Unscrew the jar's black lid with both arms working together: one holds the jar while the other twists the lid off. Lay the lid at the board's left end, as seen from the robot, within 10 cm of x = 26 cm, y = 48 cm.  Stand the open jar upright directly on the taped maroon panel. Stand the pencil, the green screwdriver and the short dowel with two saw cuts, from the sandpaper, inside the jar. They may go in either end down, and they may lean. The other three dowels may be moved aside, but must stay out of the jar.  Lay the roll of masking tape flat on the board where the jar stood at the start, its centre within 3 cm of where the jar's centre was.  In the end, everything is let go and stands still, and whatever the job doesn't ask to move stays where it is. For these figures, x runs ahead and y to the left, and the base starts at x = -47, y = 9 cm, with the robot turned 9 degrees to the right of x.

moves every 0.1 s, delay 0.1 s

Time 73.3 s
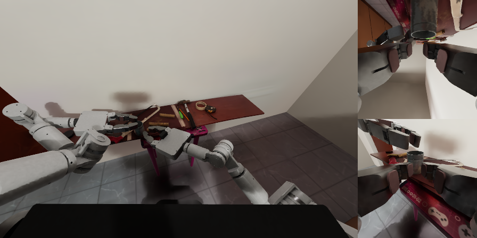C545 R452642366422527556559502581031e600647263 L436627373593526524475498597045e402616306 E500545

L496497499
L496497500
L497498500
L498498499e495504497
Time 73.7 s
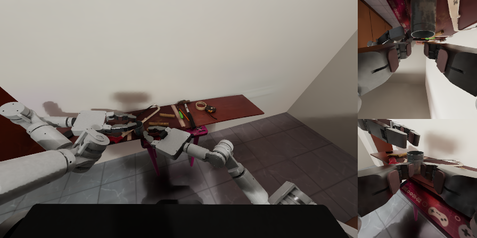C545 R452642366422527556559502581029e600647263 L434627372593527524475498597047e401615306 E500545

L498498499e495504496
L497500499
L498499500
L498498500
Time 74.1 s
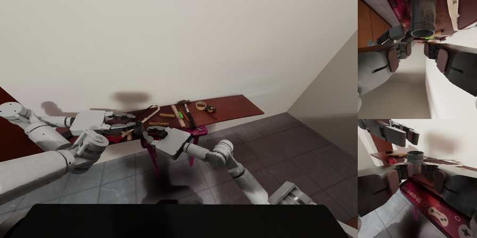C545 R452642366422527556559502581032e600647263 L433626372593527524475497597045e399616306 E500545

L498498499
L498498499
L498498500
L498498500
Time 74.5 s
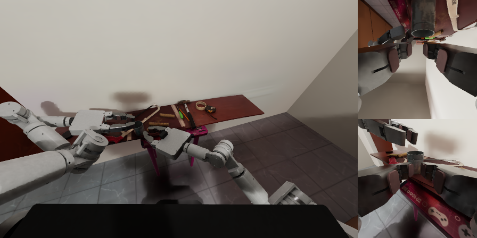C545 R452642366422527556559502581032e600647263 L432625372593527524475497597044e398616306 E500545

L498499499e495504497
L498499499e495504496
L498500499
hold
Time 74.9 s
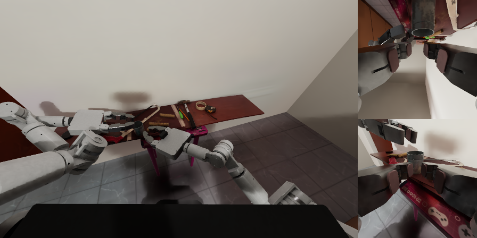C545 R452642366422527556559502581033e600647263 L432625372593527524476498597046e397617305 E500545

hold
hold
hold
hold
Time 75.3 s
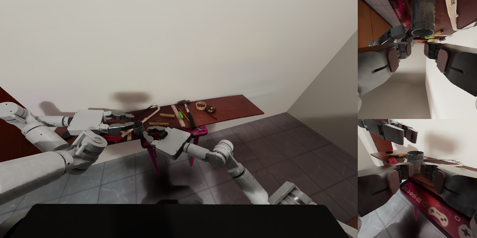C545 R452642366422527556559502581032e600647263 L432625372593527524475498597046e397617305 E500545

hold
L500499500500500500505
hold
hold
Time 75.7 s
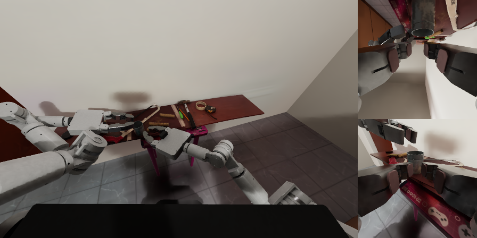C545 R452642366422527556559502581034e600647263 L432625372593527524475498597043e397617305 E500545

L500500500500500500506
hold
hold
L500500500500500500505
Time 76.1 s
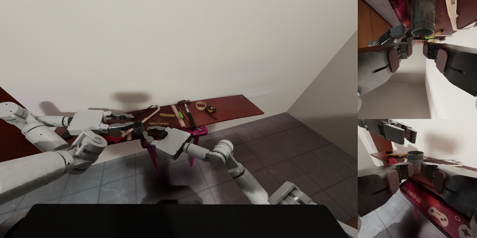C545 R452642366422527556559502581031e600647263 L432625372593527524475498597045e397617305 E500545

hold
hold
hold
hold
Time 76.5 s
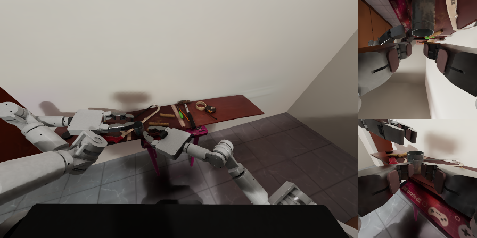C545 R452642366422527556559502581033e600647263 L432625372593527524475498597046e397617305 E500545

hold
hold
hold
hold
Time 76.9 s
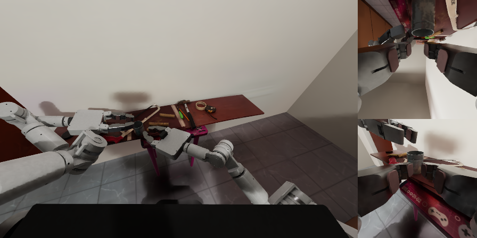C545 R452642366422527556559502581031e600647263 L432625372593527524475498597044e397617305 E500545

hold
hold
hold
hold
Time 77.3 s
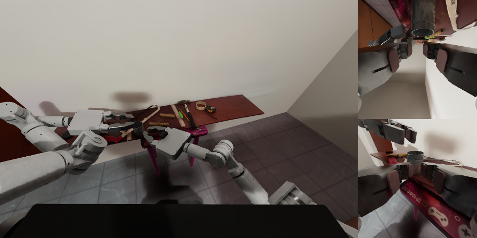C545 R452642366422527556559502581032e600647263 L432625372593527524475498597043e397617305 E500545

hold
hold
hold
L500499500500500500505
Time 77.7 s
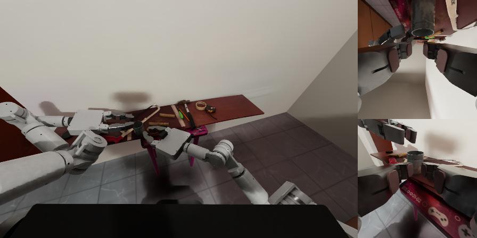C545 R452642366422527556559502581034e600647263 L432625372593527524475498597042e397617305 E500545

hold
hold
L500500500500500500505
hold
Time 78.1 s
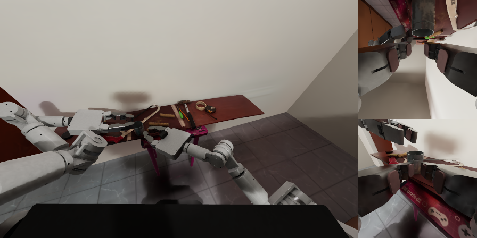C545 R452642366422527556559502581031e600647263 L432625372593527524475498597046e397617305 E500545

hold
L499500500500500500506
hold
hold
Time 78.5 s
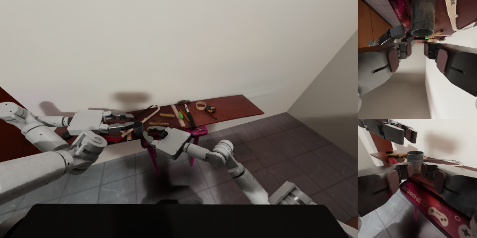C545 R452642366422527556559502581032e600647263 L431625372593527524475498597043e397617305 E500545

L500499500500500500506
hold
hold
L500500500500500500505
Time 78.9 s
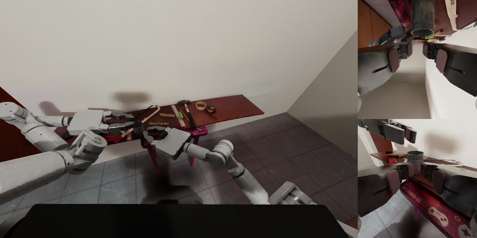C545 R452642366422527556559502581032e600647263 L431625372593527524475498597044e397617305 E500545

hold
hold
L500500500500500500505
hold
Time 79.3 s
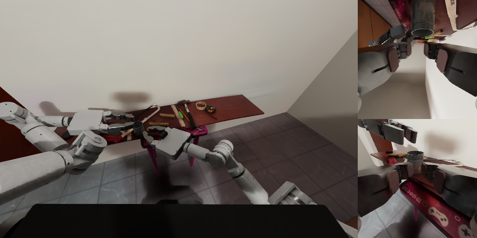C545 R452642366422527556559502581033e600647263 L431625372593527524475498597047e397617305 E500545

hold
hold
hold
hold
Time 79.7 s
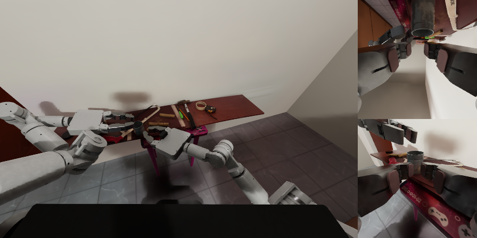C545 R452642366422527556559502581031e600647263 L431625372593527524475498597047e397617305 E500545

hold
hold
hold
hold
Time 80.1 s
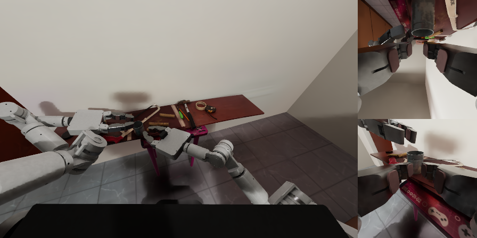C545 R452642366422527556559502581033e600647263 L431625372593527524475498597043e397617305 E500545

hold
R500499500500500500505
hold
L500499500500500500505
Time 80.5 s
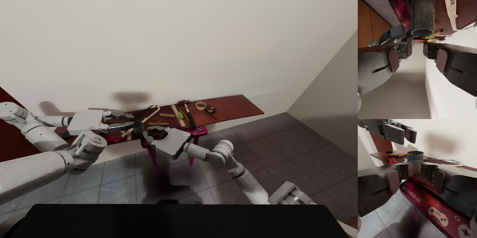C545 R452642366422527556559502581032e600647263 L431625372593527524475498597045e397617305 E500545

hold
hold
L500500500500500500506
hold
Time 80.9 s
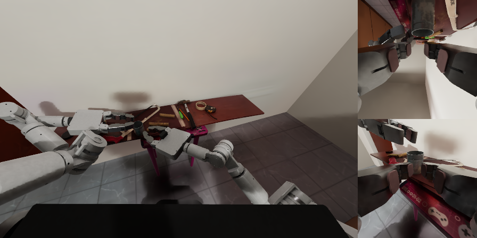C545 R452642366422527556559502581033e600647263 L431625372593527524475498597048e397617305 E500545

hold
L500499500500500500505
hold
hold
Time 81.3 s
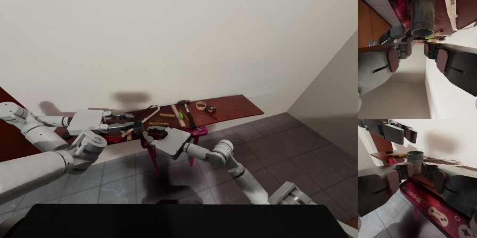C545 R452642366422527556559502581032e600647263 L431625372593527524475498597044e397617305 E500545

L500500500500500500505
hold
hold
hold
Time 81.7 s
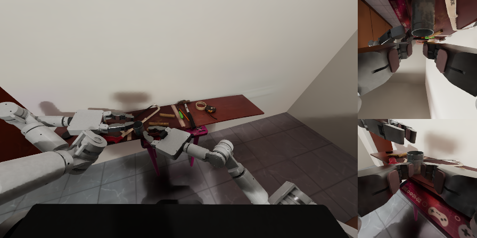C545 R452642366422527556559502581032e600647263 L431625372593527524475498597044e397617305 E500545

hold
hold
hold
hold
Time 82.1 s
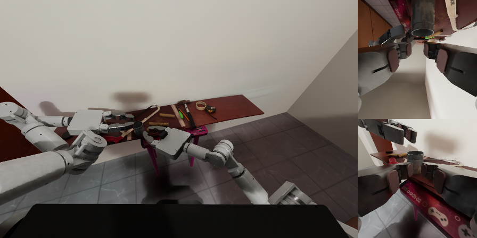C545 R452642366422527556559502581033e600647263 L431625372593527524475498597046e397617305 E500545

hold
hold
L500500500500500500505
hold
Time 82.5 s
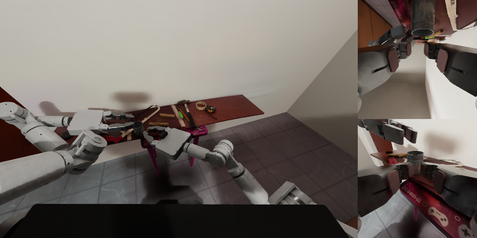C545 R452642366422527556559502581032e600647263 L431625372593527524475498597046e397617305 E500545

hold
L500499500500500500505
hold
hold
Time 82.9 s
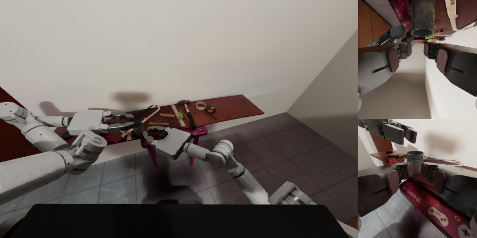C545 R452642366422527556559502581033e600647263 L431625372593527524475498597043e397617305 E500545

L500500500500500500506
hold
hold
L500499500500500500505
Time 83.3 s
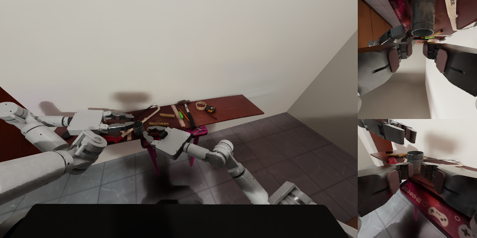C545 R452642366422527556559502581032e600647263 L431625372593527524475498597044e397617305 E500545

hold
hold
hold
hold
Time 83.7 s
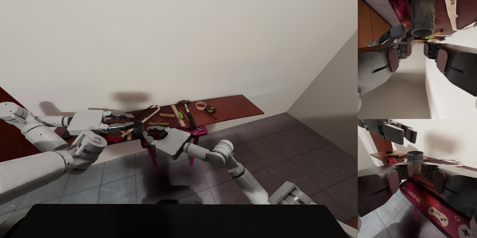C545 R452642366422527556559502581034e600647263 L431625372593527524475498597047e397617305 E500545

hold
hold
hold
hold
